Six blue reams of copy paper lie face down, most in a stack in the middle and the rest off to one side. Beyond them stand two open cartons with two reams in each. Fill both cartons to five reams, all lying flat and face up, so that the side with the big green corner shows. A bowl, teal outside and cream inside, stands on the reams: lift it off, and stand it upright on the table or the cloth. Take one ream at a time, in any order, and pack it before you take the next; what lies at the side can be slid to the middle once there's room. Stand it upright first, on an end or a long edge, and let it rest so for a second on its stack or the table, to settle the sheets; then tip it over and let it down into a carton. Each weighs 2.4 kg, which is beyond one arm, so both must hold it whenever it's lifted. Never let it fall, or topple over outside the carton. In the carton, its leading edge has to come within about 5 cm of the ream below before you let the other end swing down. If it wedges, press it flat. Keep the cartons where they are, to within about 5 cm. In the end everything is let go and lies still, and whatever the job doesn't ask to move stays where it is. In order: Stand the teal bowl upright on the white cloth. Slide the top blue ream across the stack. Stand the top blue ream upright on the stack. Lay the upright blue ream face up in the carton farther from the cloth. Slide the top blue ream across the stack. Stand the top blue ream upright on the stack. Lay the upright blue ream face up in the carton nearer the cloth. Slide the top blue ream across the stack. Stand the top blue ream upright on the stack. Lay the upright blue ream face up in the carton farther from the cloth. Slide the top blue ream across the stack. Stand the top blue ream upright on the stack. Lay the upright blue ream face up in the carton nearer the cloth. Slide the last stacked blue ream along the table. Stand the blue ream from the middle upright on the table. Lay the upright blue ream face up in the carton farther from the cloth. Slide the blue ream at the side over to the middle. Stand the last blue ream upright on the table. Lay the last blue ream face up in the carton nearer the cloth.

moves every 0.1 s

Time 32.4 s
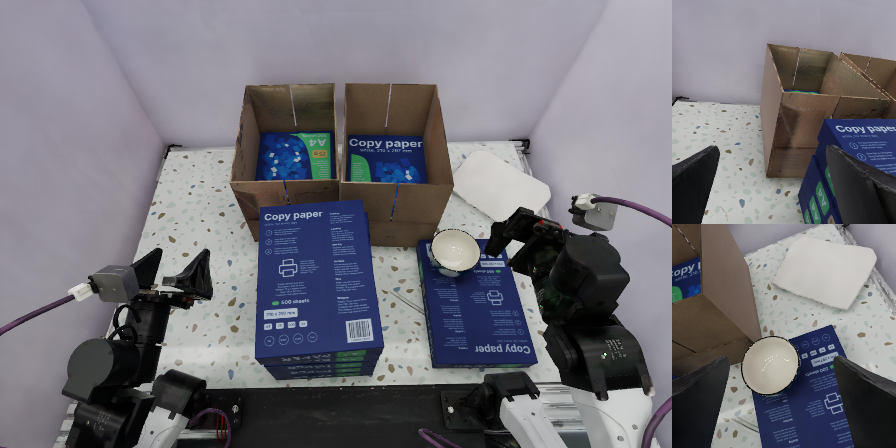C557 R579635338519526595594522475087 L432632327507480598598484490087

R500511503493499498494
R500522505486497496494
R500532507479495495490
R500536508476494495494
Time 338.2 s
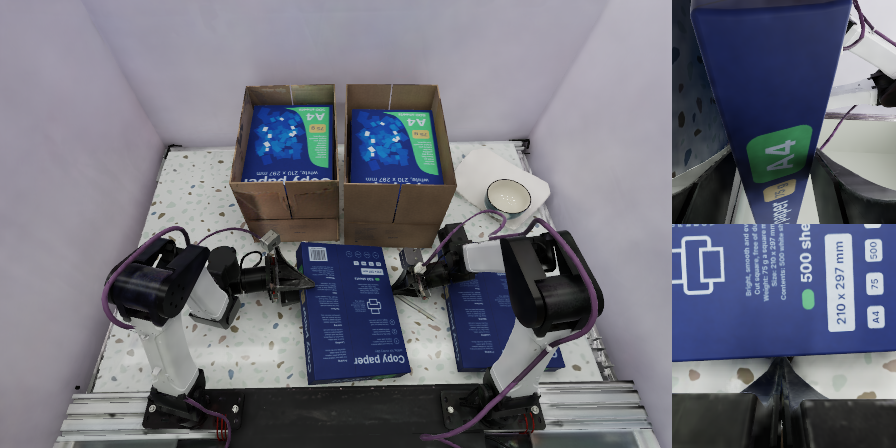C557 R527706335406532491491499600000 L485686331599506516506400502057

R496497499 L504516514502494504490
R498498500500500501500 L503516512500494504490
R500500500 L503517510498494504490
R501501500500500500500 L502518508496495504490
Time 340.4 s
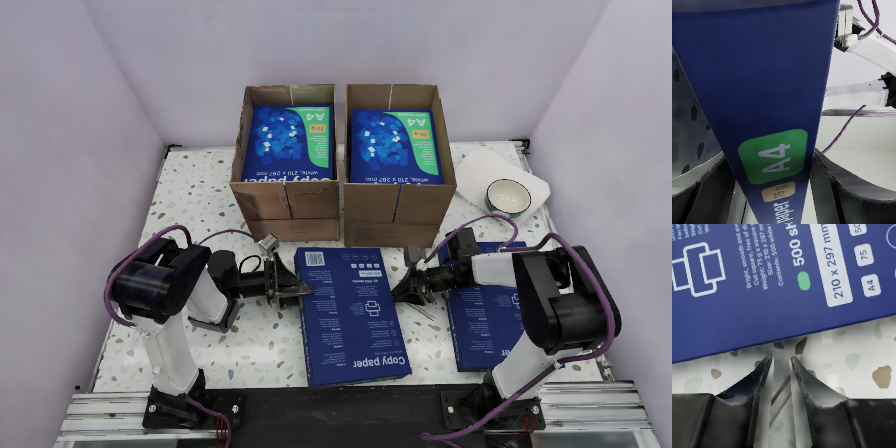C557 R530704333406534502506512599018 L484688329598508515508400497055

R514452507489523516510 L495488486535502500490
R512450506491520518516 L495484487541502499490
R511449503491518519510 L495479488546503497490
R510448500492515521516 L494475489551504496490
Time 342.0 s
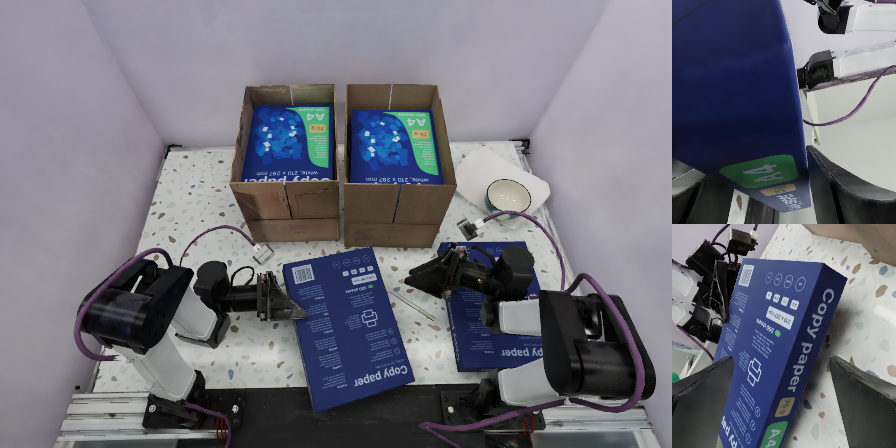C557 R535677335408505539528578556081 L482686318599507509509406468054

R491487489495490506500 L502481512529498494490
R493487491496491506505 L502481512528497494490
R493487493497491505505 L502481512528497494490
R492488493496490506500 L502481512527497494490
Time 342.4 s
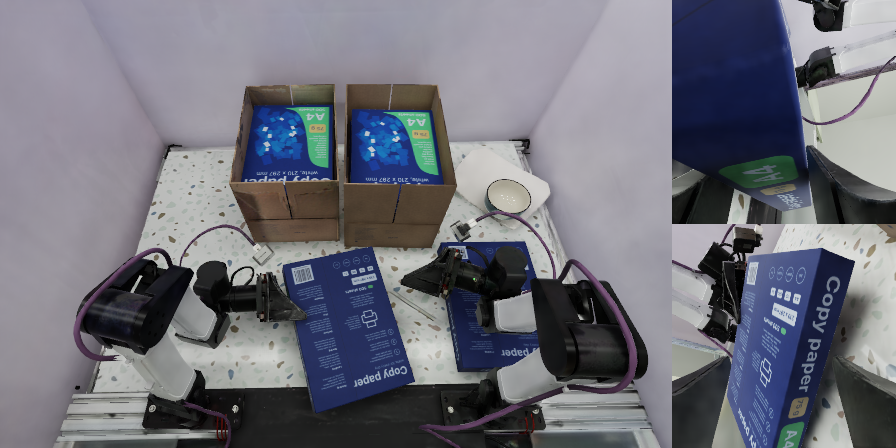C557 R533678334407505536522586546086 L482686317599507508509406466054

R491487493496490506500 L502481513527497494490
R494486494500491504500 L502481513526496494490
R497484494504492503500 L502481513525496494490
R499482494507493502500 L503481513524496494490
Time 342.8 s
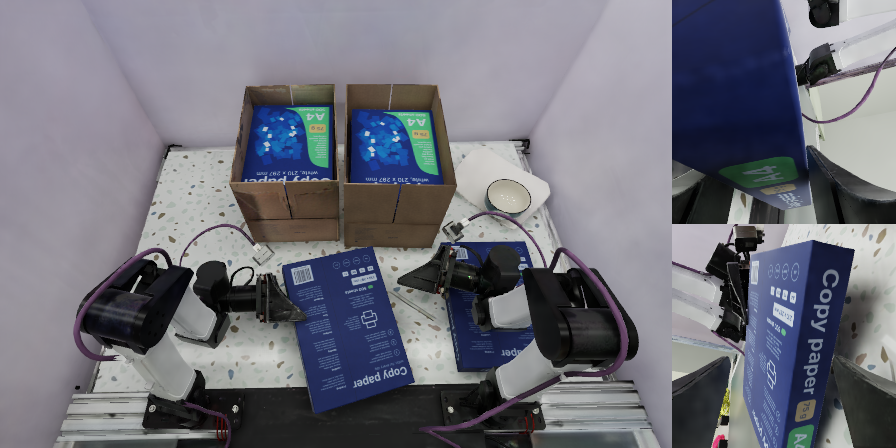C557 R531678334406504533518590539086 L481686317600507507509407464054

R500483494508494501500 L502481513524496494490
R500485493508494501500 L502480513524496494490
R500485494508494501500 L502480514524496494490
R500486494507494501500 L502480513524496494490
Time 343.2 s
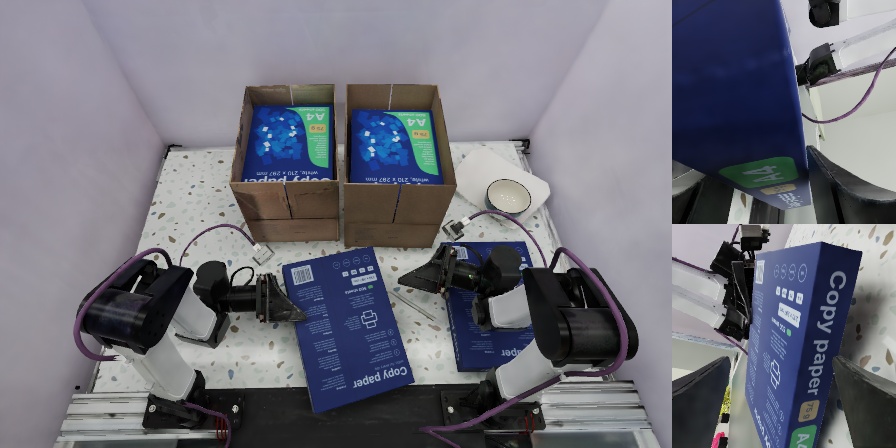C557 R531677334405503531516590542086 L481686317600507507509407464054

R501489495506495500500 L502480513524496494490
R501492497504497500500 L502480513524496494490
R501496498 L502480513524496494490
L503480512524496494490
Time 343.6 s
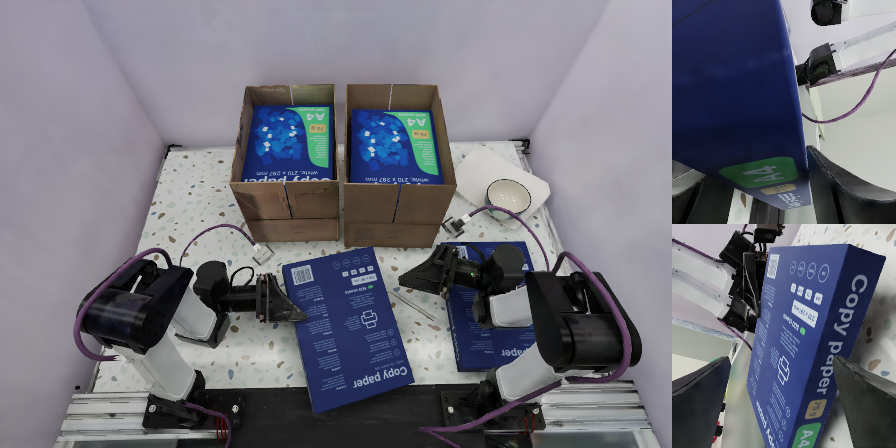C557 R530674332404500527514587547086 L481686317600507507509407464054

R501502501 L502480512524496494490
R501503502 L502480512524496494490
R501503502 L502480513524496494490
R501503502 L502480512524497494490
R501502502 L502480512524497494490
R501502502 L502480512524496494490
R501502501 L502480512524497494490
R501502501 L502480512524497494490
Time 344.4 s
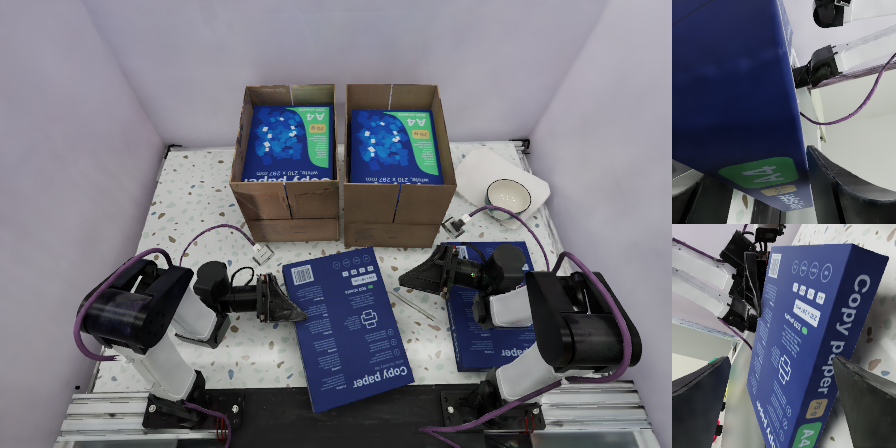C557 R531674332404500527514587547086 L482687317599507508510407464055

R500502501 L502479510524498493490
R500502500 L502478509524499493490
R500500500500500500500 L500500500500500500490
R500500500
